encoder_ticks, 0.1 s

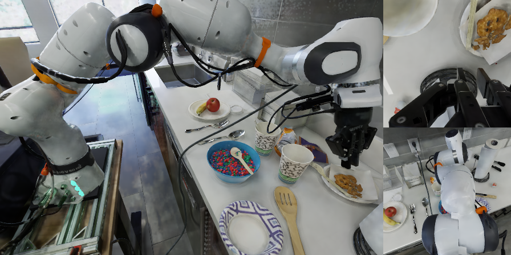R joints -11 50 -7 -59 -13 120 77, 774 -279 136, 10 -32 -94, 100 6 8, 22. Camera 292 -538 506, 17 81 -56, 97 -22 -3
1920,2619,1966,1375,1901,3413,2928,22

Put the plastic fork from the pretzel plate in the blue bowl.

1916,2704,1963,1490,1902,3379,2916,22
